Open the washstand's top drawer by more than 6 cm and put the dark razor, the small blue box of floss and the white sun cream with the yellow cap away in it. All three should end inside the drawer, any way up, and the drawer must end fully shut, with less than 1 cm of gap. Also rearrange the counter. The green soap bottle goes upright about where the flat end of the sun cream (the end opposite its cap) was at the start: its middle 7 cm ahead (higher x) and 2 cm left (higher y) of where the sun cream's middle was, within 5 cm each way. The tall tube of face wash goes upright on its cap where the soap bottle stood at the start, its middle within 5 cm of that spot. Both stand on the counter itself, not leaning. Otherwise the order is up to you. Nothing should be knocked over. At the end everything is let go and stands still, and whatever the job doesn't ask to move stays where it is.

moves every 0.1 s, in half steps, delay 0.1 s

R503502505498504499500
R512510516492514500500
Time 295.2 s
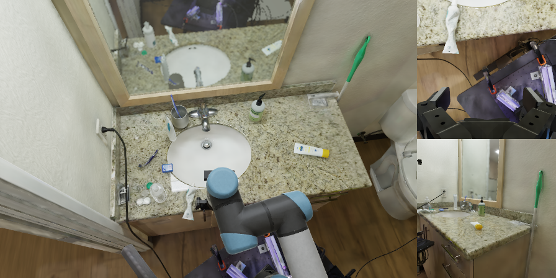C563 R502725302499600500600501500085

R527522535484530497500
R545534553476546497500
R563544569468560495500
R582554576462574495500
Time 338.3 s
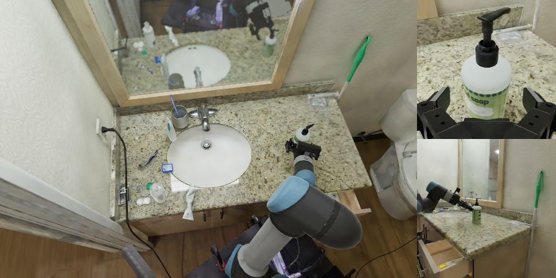C563 R603775391525550583596500471085

R494476479500500500495
R494476477500500500495
R494476479500500500493
R494474477
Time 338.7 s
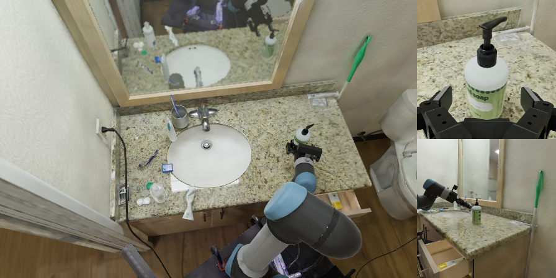C563 R602771387525550583596500471080

R494474479500500500494
R492474479
R494476479500500500494
R494476477
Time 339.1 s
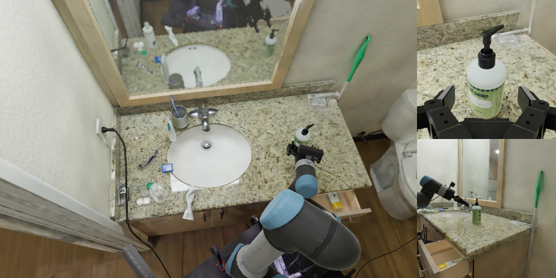C563 R601766383525550583596500471073

R494476477500500500495
R492476479
R492476479500500500495
R494476479
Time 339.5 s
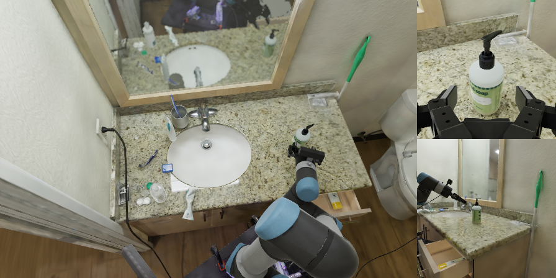C563 R600762379525550583596500471068

R494476477500500500494
R494476479
R496484486
R498492493
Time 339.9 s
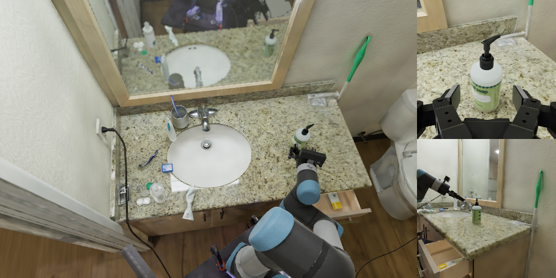C563 R598758376525550583596500471062

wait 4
R494500507
R480500525496494501500
R458498552493488504500
R430492582488480505500
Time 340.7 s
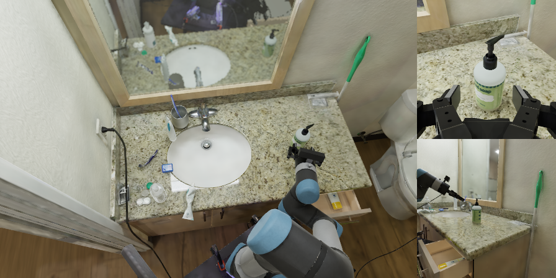C563 R596758377523552583596500473062

R399490602486476506500
R368486615482470505500
R335482620480466505500
R301476617477462501500
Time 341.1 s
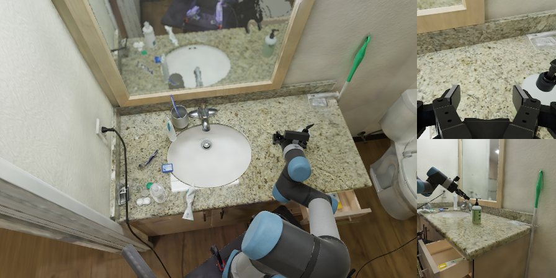C563 R577757395508561579599502489062

R271470604475460499500
R247464582473458498500
R231460558474458497500
R223456529474458495500
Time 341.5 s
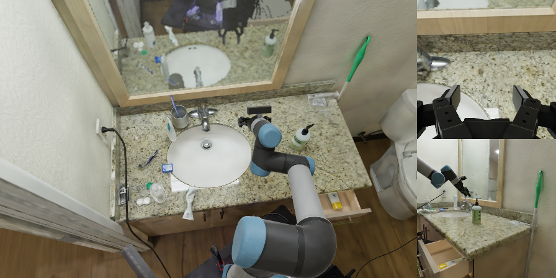C563 R535753411489573567599503514062

R227454501478460491500
R240454476480462490500
R262456457483464489500
R293458445484468489500
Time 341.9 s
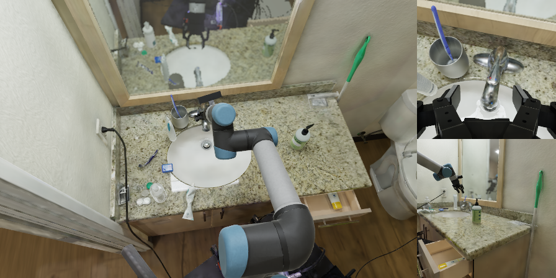C563 R487746410478583551592501538062

R331462444488474492500
R372470452492482493500
R421480471497488497500
R464488489
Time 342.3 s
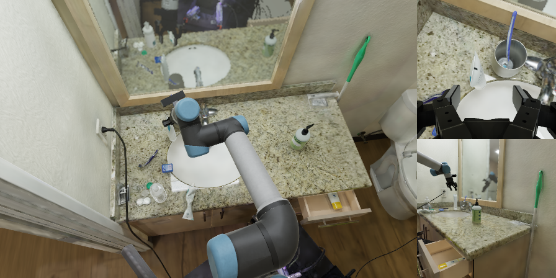C563 R458741400475588540585500552062

R489492501
R495492503
R495492503
R495496503
